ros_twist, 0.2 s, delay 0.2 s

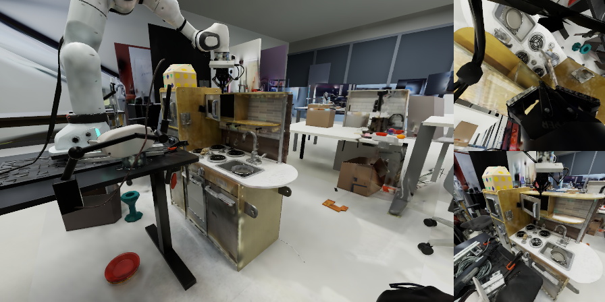R 684 -16 427, 16 17 -97, -73 69 0, 1. Camera -49 -955 404, 60 74 -29, 78 -63 0

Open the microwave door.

twist: {linear: {x: -0.056, y: 0.042, z: -0.003}, angular: {x: 0.01, y: -0.02, z: 0.10}}
gripper: {position: 0.000}
